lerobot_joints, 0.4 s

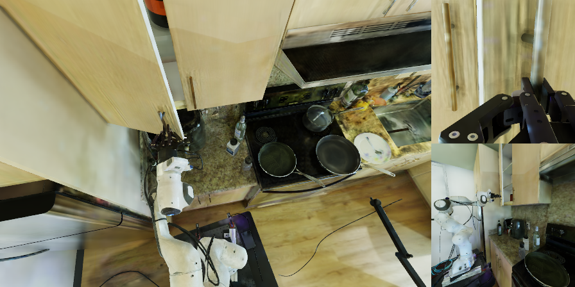R joints -32 -46 31 -130 7 179 12, 527 81 724, 99 -16 -2, 16 99 0, 13. Camera 54 12 1446, 42 -13 -90, -31 -95 0
{"j1.pos": -32.2, "j2.pos": -45.5, "j3.pos": 31.2, "j4.pos": -130.1, "j5.pos": 7.4, "j6.pos": 178.8, "j7.pos": 12.4, "grip.pos": 15}

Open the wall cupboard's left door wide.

{"j1.pos": -35.1, "j2.pos": -68.1, "j3.pos": 39.1, "j4.pos": -130.8, "j5.pos": 9.8, "j6.pos": 161.7, "j7.pos": 25.0, "grip.pos": 0}
